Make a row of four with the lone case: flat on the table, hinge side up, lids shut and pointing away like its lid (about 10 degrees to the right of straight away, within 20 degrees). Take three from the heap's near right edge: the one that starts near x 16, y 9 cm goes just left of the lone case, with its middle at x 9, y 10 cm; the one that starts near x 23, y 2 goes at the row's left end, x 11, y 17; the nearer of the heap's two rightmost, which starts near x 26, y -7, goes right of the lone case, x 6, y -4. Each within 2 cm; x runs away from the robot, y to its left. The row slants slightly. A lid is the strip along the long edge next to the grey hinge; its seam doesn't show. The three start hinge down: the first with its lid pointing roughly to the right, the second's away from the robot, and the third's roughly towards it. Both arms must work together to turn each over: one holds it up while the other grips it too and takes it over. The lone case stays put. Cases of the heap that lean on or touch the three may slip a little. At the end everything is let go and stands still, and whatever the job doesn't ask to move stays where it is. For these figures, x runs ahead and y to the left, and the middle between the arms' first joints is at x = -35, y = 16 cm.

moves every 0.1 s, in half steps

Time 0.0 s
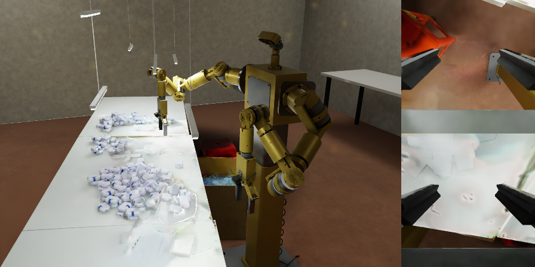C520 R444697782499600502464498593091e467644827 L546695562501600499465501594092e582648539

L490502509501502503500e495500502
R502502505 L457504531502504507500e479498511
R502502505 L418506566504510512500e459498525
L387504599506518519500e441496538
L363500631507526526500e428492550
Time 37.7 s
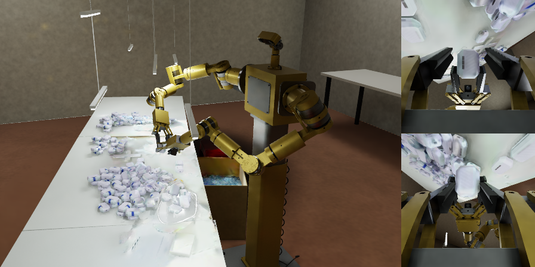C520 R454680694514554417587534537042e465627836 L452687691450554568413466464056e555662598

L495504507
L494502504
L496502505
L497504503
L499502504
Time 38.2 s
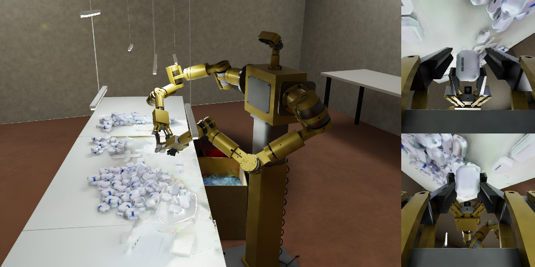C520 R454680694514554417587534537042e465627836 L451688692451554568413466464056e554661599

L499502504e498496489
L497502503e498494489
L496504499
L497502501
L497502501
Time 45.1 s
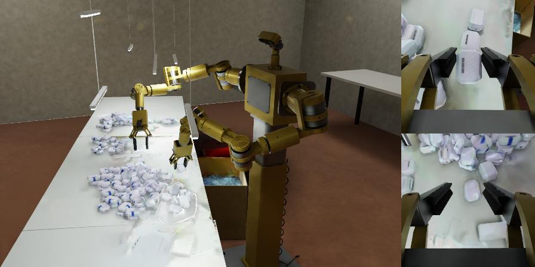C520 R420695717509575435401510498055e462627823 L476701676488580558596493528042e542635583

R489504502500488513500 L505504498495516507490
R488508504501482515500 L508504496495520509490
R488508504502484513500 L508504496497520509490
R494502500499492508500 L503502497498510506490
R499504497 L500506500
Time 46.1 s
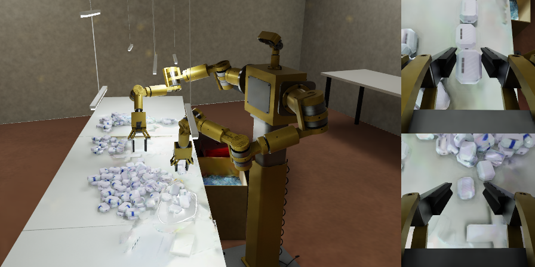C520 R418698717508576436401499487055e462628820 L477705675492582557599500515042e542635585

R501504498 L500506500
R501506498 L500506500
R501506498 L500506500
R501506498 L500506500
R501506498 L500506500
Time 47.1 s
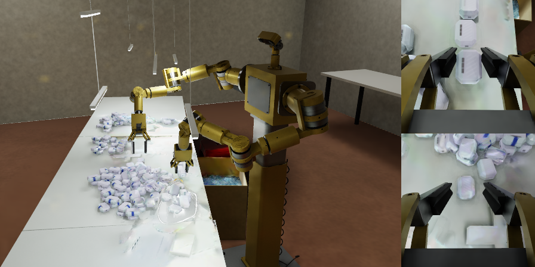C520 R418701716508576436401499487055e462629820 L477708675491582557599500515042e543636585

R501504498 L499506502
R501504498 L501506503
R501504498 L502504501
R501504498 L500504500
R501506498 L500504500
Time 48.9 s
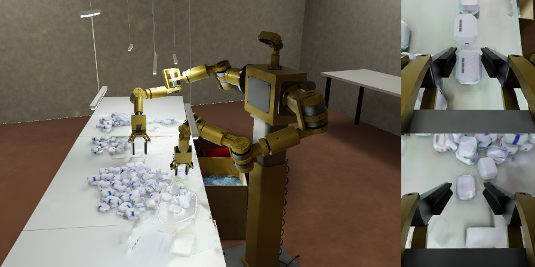C520 R418702715508576436401499487055e462630819 L477710675491581557599500515042e543638586

L500500500
L500500500
hold
L500498500
L502496501
L500498500
L501500498500500500514
L500500500500500500512
L500500500500500500511
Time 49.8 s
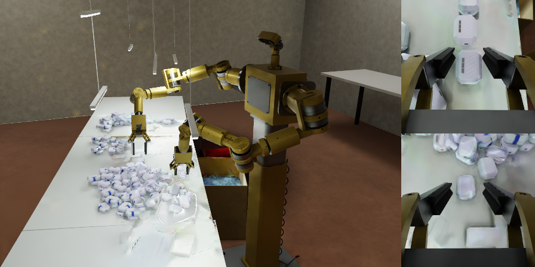C520 R418702715508576436401499487055e462630819 L477710675491581557599500515051e543638586

hold
hold
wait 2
L500486500
L500472500
L495460507
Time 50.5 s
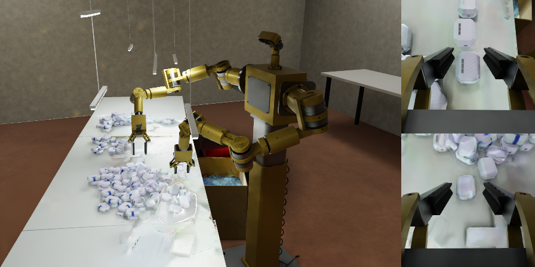C520 R418702715508576436401499487055e462630819 L478708675492582557599500514052e543637586

L493454514
L484452537
L477454558
L487472542
L497490514
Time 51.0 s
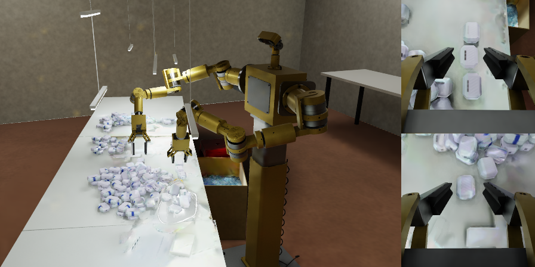C520 R418702715508576436401499487055e462630819 L474697684491582557599500515052e539629594

hold
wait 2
R503508497
R507518492
R510522491503498499500
R509522493
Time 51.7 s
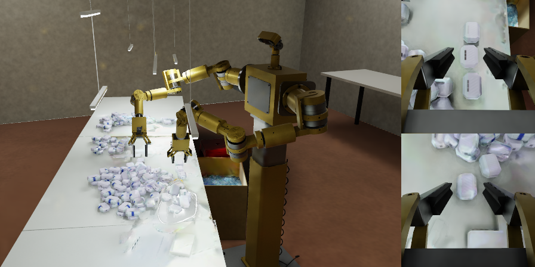C520 R419705714508577436401499486056e462631818 L474698684491582557599500515052e539629594

R507518488
R507516488
R507514486
R505512485
R504508484
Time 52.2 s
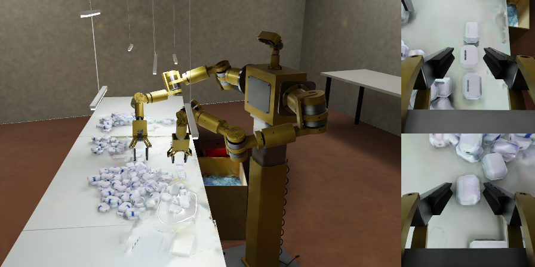C520 R420709710509577436401500486056e463633815 L474698684491582557599500515052e539629594

R504506484
R502504488
R503502491
R502500494500500500460
R501500498500500500460
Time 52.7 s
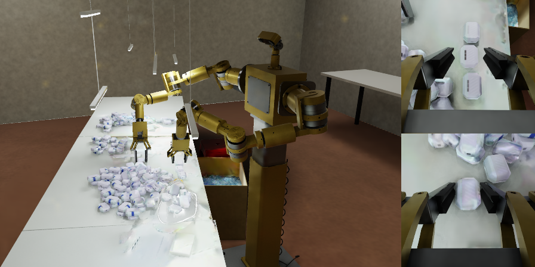C520 R420710708509577436401500486044e463633813 L474698684491582557599500515052e539629594

R501500498500500500460
R500500500500500500460
R500500500500500500460
R500500500500500500460
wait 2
R502486507
R506472513
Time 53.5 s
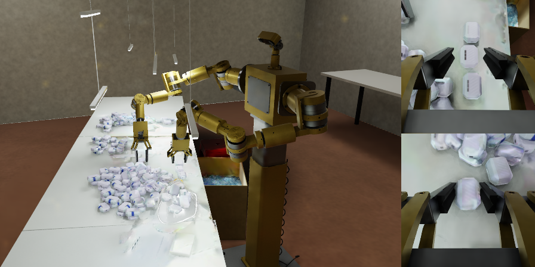C520 R422709708509577436401500486042e463633814 L474698684491582557599500515052e539629594

R517460517
R524452522
R532446524
R540442525
R522466516
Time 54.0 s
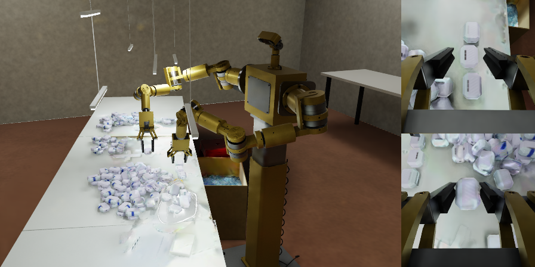C520 R430696713509576436401500486042e463628826 L474698684491582557599500515052e539629594

R501492509
R497498501
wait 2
R500500500504534472490 L500500500499504502500
R500500500508568443490 L500500500500508506500
R500500500509574440490 L499500502500508506500
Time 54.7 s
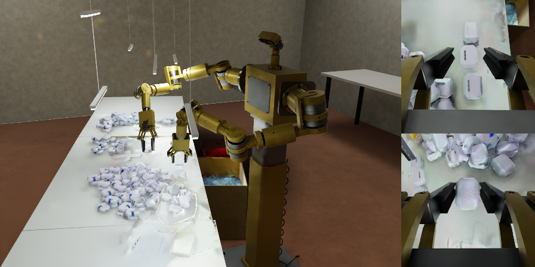C520 R431695713509577436406529521042e463627827 L474698684491582557599503511052e539629594

R500500500510574438490 L500500500498508506500
R500498500509574440490 L500500500498508506500
R498498499509574440490 L502500501500510506500
R500498500509572440490 L500500500500510506500
R498500499509574440490 L500500500498510506500
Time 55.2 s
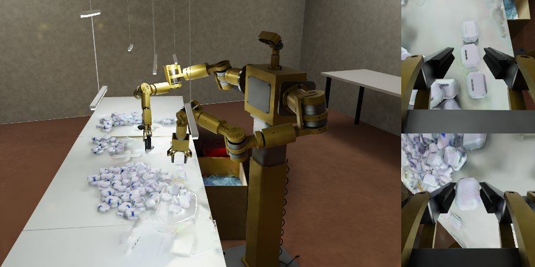C520 R430695714509577437476564574042e463626828 L474698683491582557600509503052e539631592

R514488497495544456490 L497486514512508513506
R529476496482516472490 L492470527527506520506
R531480503481512472490 L494474521529504521500
R533480502481512472490 L494474521529504521500
R533482502482510472490 L496474522527504520500
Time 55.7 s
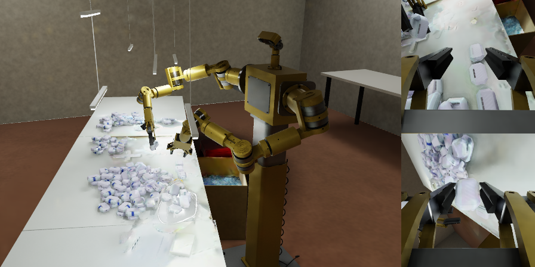C520 R438688711518561423511577563042e465630834 L472689691481563575596527502057e545642583

R533482503483508470490 L494474523527504520500
R533480502482508468490 L495474526529504521500
R534482500481508470490 L495474526529502521500
R534482500484508469490 L495476526527500520500
R536482500484506467490 L495474526527500520500
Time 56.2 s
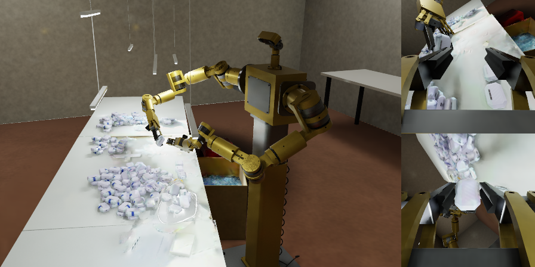C520 R447681711527540412538579548042e470637839 L469680698471536589588547509057e555656581

R534480500484504469490 L497474526528500523500
R534480500484502469490 L495472530528498523500
R533480497484500467490 L495474530527498520500
R533482497484500467490 L495472530529498521500
R534480495484500467490 L495470532528496523500
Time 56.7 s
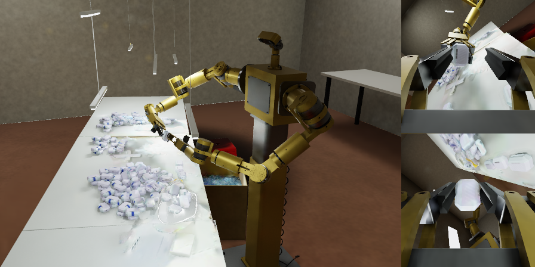C520 R455674711534518408559572536042e473644840 L467671704465508593575562523057e562668589

R535480498484498467490 L496468535529496521500
R520490497492498482490e519540488 L501482522516498510500
R505500498e513524494 L500496511
hold
hold
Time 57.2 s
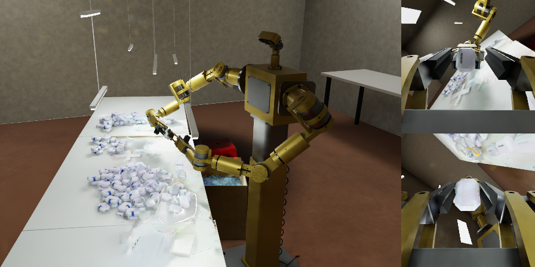C520 R459672710537507407569565532042e476651838 L467667708463493593570564532057e565672598

hold
hold
L495498507
L489496513
L492496510
L494496511
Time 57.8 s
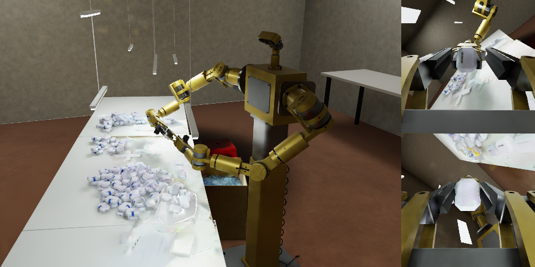C520 R459672710537507407569565532042e476651838 L465667710463494593569564532057e564671599

L491496512
L491496512
L494496511
L496496511
L494496511
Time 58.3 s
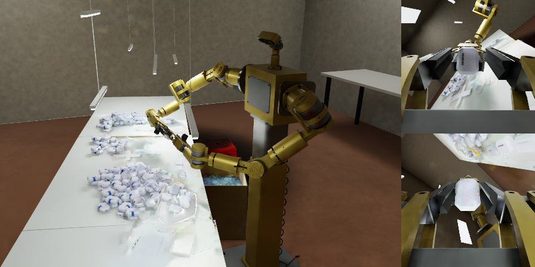C520 R459672710537507407569565532042e476651838 L463667712463494593569564532057e562669602

L495498509
L497498509
L497496509e491492497
L497498508e491490495
L499502504
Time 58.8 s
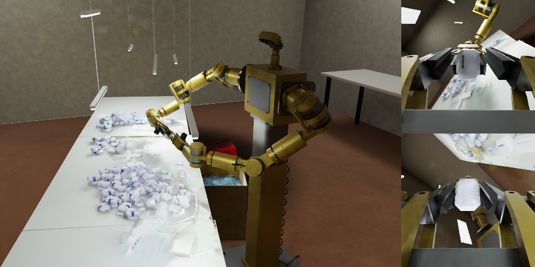C520 R459672710537507407569565532042e476651838 L462666715463493593569565532057e560667602

L498500506
L498500506
L499498504
L499498504501500503496
L498498506
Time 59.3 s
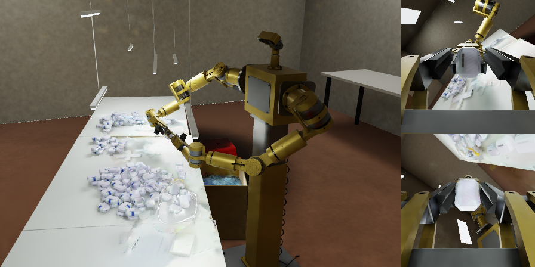C520 R459672710537507407569565532042e476651838 L461667715463493593569565532055e559667603

L498498506e493492495
L498498506e492492493
L497502503
L499500504
L499500504
